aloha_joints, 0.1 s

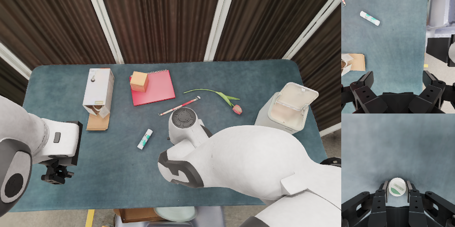R joints 13 20 9 -142 -10 162 59, 433 -61 21, 0 0 -100, -96 -29 0, 28. L joints 0 -41 0 -153 0 112 44, 333 248 318, 1 0 -100, -100 -1 -1, 85. Camera 223 -26 866, 40 0 -92, -2 -100 -1
[-0.002, -0.708, 0.005, -2.665, -0.003, 1.962, 0.772, 1.00, 0.228, 0.354, 0.156, -2.473, -0.167, 2.820, 1.022, 0.33]

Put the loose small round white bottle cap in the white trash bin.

[-0.002, -0.708, 0.005, -2.665, -0.003, 1.962, 0.772, 1.00, 0.205, 0.300, 0.178, -2.486, -0.142, 2.778, 0.996, 0.00]
